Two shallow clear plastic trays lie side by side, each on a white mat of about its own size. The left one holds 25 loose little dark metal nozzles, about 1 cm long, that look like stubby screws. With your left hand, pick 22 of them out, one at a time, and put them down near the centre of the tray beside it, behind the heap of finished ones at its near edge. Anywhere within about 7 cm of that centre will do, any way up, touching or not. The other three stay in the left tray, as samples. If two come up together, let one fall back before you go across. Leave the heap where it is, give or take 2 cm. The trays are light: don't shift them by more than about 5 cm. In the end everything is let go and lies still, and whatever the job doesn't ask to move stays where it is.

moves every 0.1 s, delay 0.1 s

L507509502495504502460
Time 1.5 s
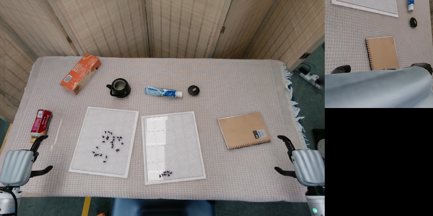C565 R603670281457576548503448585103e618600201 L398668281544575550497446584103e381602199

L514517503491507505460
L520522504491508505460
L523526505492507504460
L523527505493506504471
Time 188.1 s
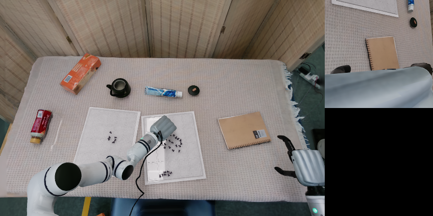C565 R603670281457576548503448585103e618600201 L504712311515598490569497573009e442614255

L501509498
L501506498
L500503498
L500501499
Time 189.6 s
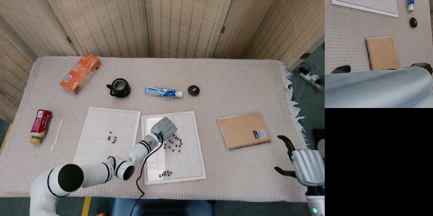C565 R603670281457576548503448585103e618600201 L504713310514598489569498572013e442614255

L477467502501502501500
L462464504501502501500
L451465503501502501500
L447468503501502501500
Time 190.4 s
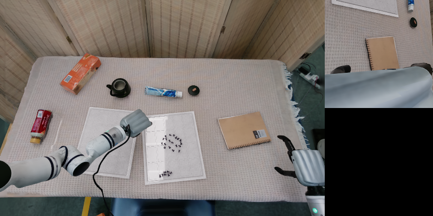C565 R603670281457576548503448585103e618600201 L476692309512599488574499567017e417593252

L466504502501502501500
L464508502
L465509503502502502500
L469512502502502502500
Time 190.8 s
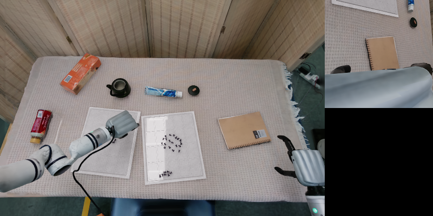C565 R603670281457576548503448585103e618600201 L462695309512599488576499565017e410595248

L470516501
L472518498500502501500
L478521499
L482523500501502501500
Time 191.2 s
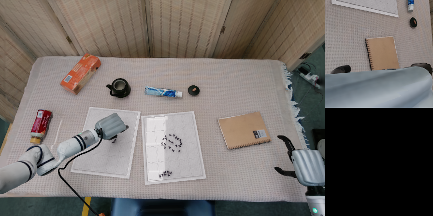C565 R603670281457576548503448585103e618600201 L450701309510599488577500563017e408600247

L486522499500502501500
L490516500
L495513500501502501500
L497513499
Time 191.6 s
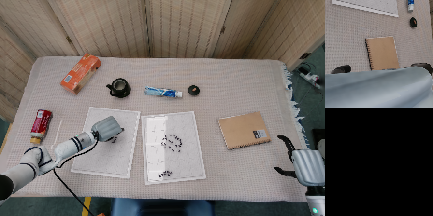C565 R603670281457576548503448585103e618600201 L445709309509599489579500562017e409608246

L499511499
L499509500500502500500
L499508500
L499505500
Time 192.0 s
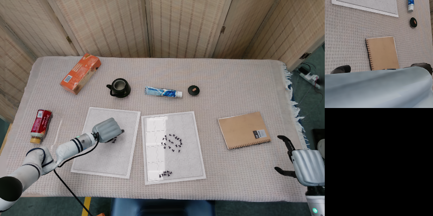C565 R603670281457576548503448585103e618600201 L444713309508599488580501560017e411614245

L501505499
L501506500
L501508499
L500504499
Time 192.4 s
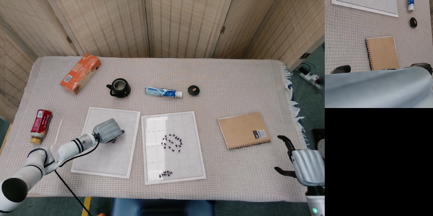C565 R603670281457576548503448585103e618600201 L444716309508599489580501560017e412617245

hold
hold
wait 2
L500501500500500500495
L500502500500500500495
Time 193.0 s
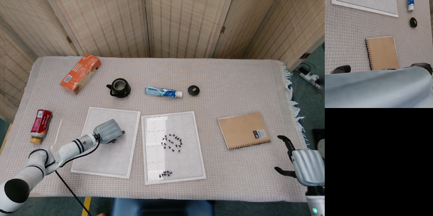C565 R603670281457576548503448585103e618600201 L444717309508599489580501560017e412618245

L501502500500500500495
L501502499500500500495
L501502499500500500495
L500501500500500500495
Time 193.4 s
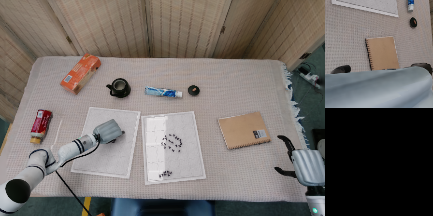C565 R603670281457576548503448585103e618600201 L444717309508599489580500560013e412618244

L500493501501500499495
L500486500501500499495
L508471500501500498500
L518460500
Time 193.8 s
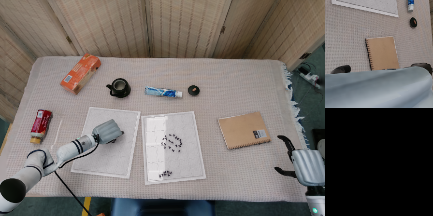C565 R603670281457576548503448585103e618600201 L444714308509599489580499560008e411615245

L514471502501500499509
L503489502
L498500500
hold
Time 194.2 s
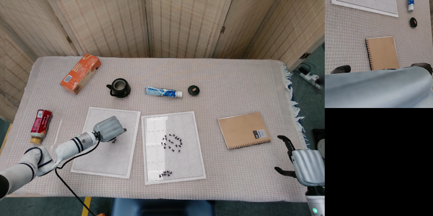C565 R603670281457576548503448585103e618600201 L448705308510599490580498560008e408604246

hold
L519486495500498500500
L539473489500497499500
L553465485499497497500
L550467485498497498500
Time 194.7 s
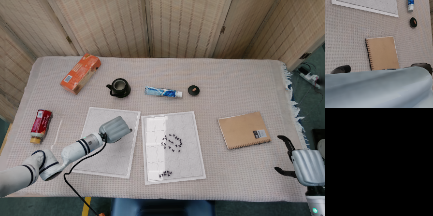C565 R603670281457576548503448585103e618600201 L458699305509599492579498562008e408599246

L545480485497497498500
L540493487498498498500
L534500487498498498500
L535503488499498498500
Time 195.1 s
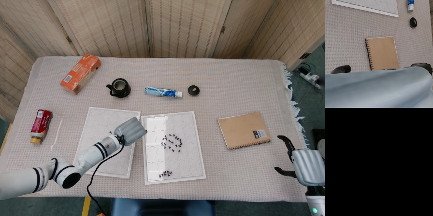C565 R603670281457576548503448585103e618600201 L474692301510599491576498565008e411594249

L536505489
L534507488499499498500
L533509489499498499500
L534512488
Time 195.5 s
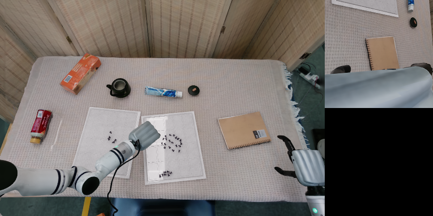C565 R603670281457576548503448585103e618600201 L487694297512599491574497567008e420597253

L534511487499499499500
L530515489499498499500
L530518491
L529518491500499499500
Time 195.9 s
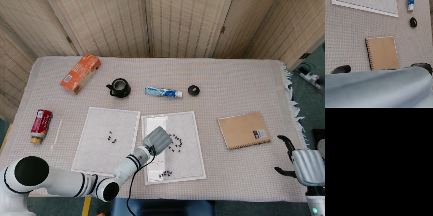C565 R603670281457576548503448585103e618600201 L499700294512599490572498569008e431603256

L525519492500498499500
L519520494
L516519494499499499500
L513515496
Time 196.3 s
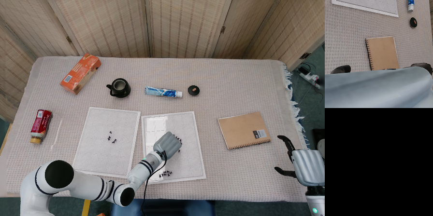C565 R603670281457576548503448585103e618600201 L508707291513599490571497571008e440612256

L510511496
L507510497
L504509498500499499500
L503508498
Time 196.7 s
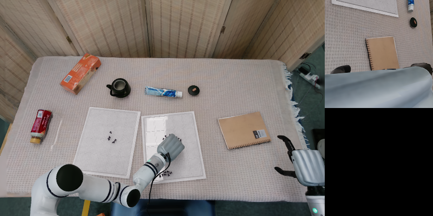C565 R603670281457576548503448585103e618600201 L511712290514599490570497571008e443617254

L502508499
L502508499500499500500
L501509498
L501508498
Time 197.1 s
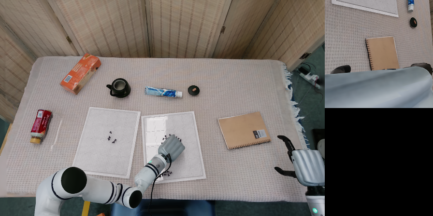C565 R603670281457576548503448585103e618600201 L512715290515598491569497572008e444620253

L501504499
L501502499
hold
hold
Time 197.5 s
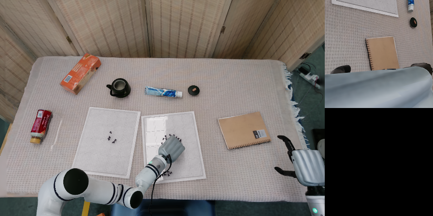C565 R603670281457576548503448585103e618600201 L512716290514599491569497572008e445621252

hold
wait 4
L500493500500494499520
L500487500499488497520
L492475501499487496509
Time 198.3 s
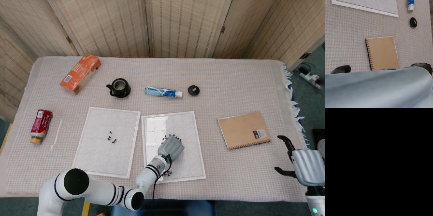C565 R603670281457576548503448585103e618600201 L511715290516598491564496577013e444621253

L480468503500488496500
L464465511501487496500
L453466513500486497500
L448467514500486497500
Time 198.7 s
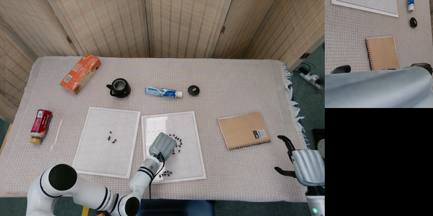C565 R603670281457576548503448585103e618600201 L502703291523597494550494587017e438616254

L449466514501486497500
L454479512501487498500
L460492510500489497500
L469499507500492498500
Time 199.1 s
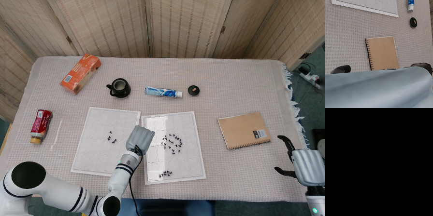C565 R603670281457576548503448585103e618600201 L483693295528596498532492594017e425609253

L468501507500492499500
L467503507500491498500
L468504507500491499500
L468506507500491499500
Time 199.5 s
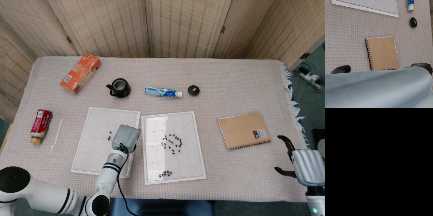C565 R603670281457576548503448585103e618600201 L470694298531595501520492598017e417609250

L466508508501490498500
L469509507500491499500
L471511506500492499500
L469515507500491498500
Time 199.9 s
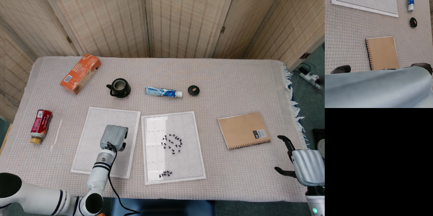C565 R603670281457576548503448585103e618600201 L458698300533594506508491599017e412611247

L471515505500491498500
L478518504500492498500
L481521503500492498500
L483520502499493499500
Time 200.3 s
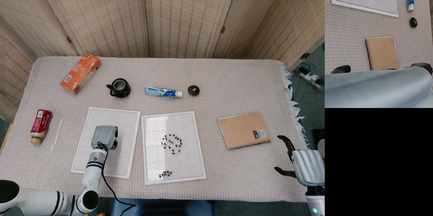C565 R603670281457576548503448585103e618600201 L448704303536593510495491599017e409616244

L488514501499495499500
L493512501500495499500
L496513501500494499500
L498511500500494498500
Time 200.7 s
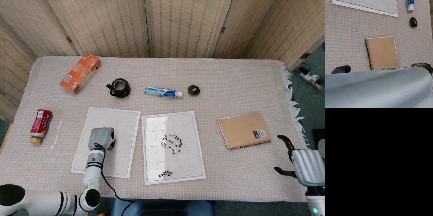C565 R603670281457576548503448585103e618600201 L443711303536593513487492599017e410621242

L498508500500495498500
L498507501500496499500
L499505501
L499505500
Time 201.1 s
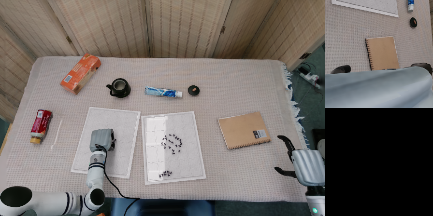C565 R603670281457576548503448585103e618600201 L442714303537592515481492598017e412625241

L499506500
L500507500
L500505499
hold
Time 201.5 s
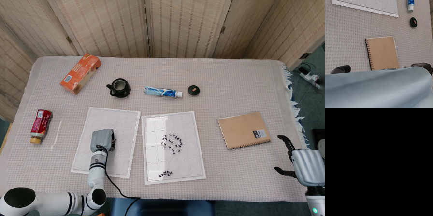C565 R603670281457576548503448585103e618600201 L442716303537592515480492598017e413626240

hold
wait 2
L500501500500499500495
L500502500500499500495
L500502501500500500495
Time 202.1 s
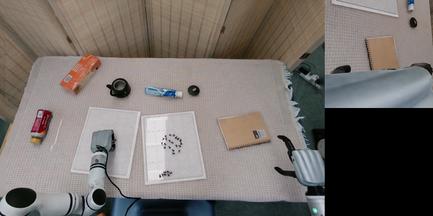C565 R603670281457576548503448585103e618600201 L442717303537592515480492598017e413627240

L500502500500500500495
L500502499500500500495
L500501499500500500495
L500493500499505500495
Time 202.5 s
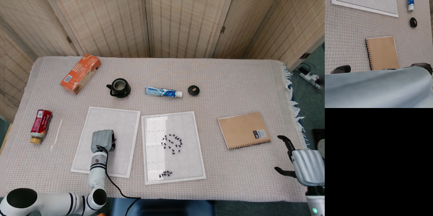C565 R603670281457576548503448585103e618600201 L442717303537592516480492598009e413626240

L500486500499511500500
L509479506500512501500
L521478510500512501500
L532477512500513499500
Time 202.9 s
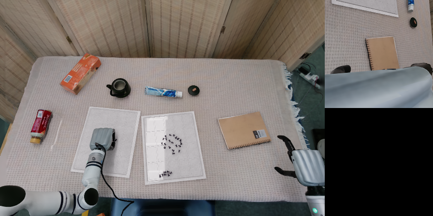C565 R603670281457576548503448585103e618600201 L446712304538592509493493600006e410620242

L531477512500513500500
L518485508500508500500
L505494504
L499499501
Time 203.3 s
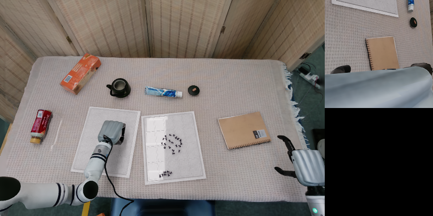C565 R603670281457576548503448585103e618600201 L455706307540592503507494600006e411613246

hold
L499499501
L499499501
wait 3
L520486497501505502500
L541473494501511504500
L554467494501514503500
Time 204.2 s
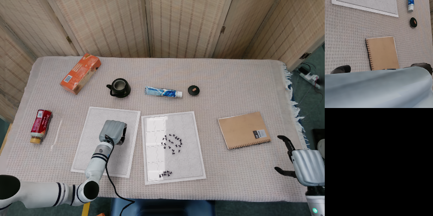C565 R603670281457576548503448585103e618600201 L460702306537593501512494599005e413611247

L551467494502513504500
L545481494502511503500
L541494494501510502500
L535503493500509503500
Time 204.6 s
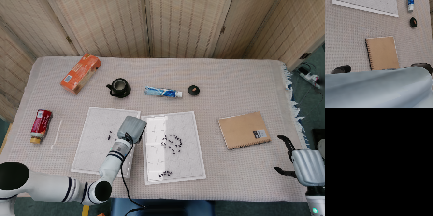C565 R603670281457576548503448585103e618600201 L479692305532595497530492595005e421604253

L536506494500509503500
L536510494500509503500
L535511493500509502500
L533515493501509502500
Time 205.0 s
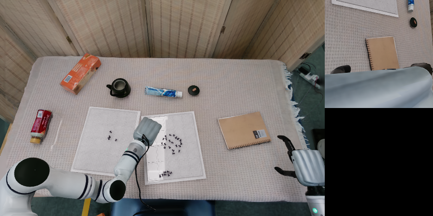C565 R603670281457576548503448585103e618600201 L493695303527596494542494591005e431606256

L532519493501509503500
L531521492500509504500
L526522493500509503500
L519523495500508502500
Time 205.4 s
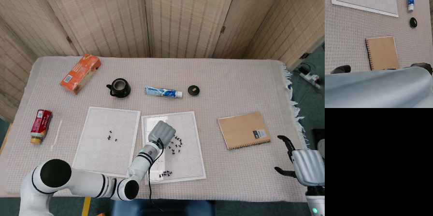C565 R603670281457576548503448585103e618600201 L505702301523597493553494585005e439611256

L514522495500506502500
L512518496500505502500
L510514496500504502500
L506512497500505502500
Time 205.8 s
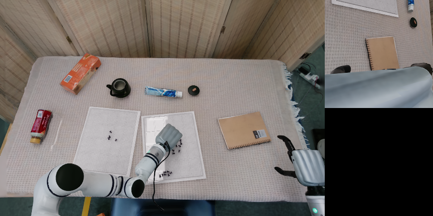C565 R603670281457576548503448585103e618600201 L510709300519598491560495580005e444616254

L505510497500505501500
L502510498500504502500
L501510498500504502500
L502509498500504501500
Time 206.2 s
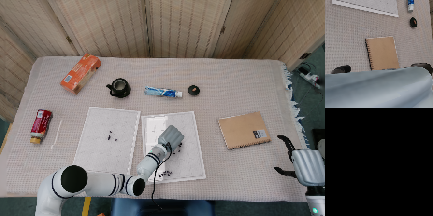C565 R603670281457576548503448585103e618600201 L512713300517598491565496576005e445618254

L501509498500504501500
L501508497500503501500
L501505498
L501503498
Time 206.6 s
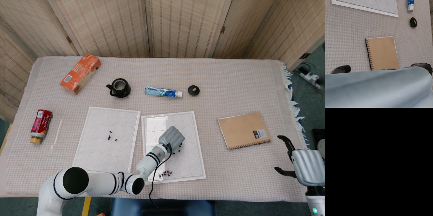C565 R603670281457576548503448585103e618600201 L512715300515598491568497573005e445620253

L500502498
L500502498
L501501498
L501501498
L501501498
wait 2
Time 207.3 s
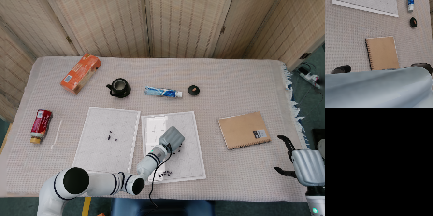C565 R603670281457576548503448585103e618600201 L512716300515598490568497573005e445620253

hold
hold
L500493500499499500522
L500487500499498499522
L489474505500497498511
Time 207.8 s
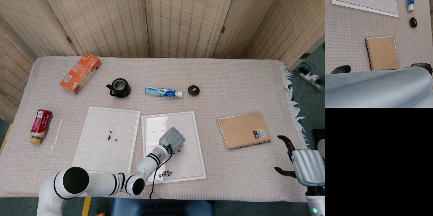C565 R603670281457576548503448585103e618600201 L513715299515598489568498574012e444618254

L477467506499497498505
L461464510499496498500
L451465510500496498500
L446466510500496499500
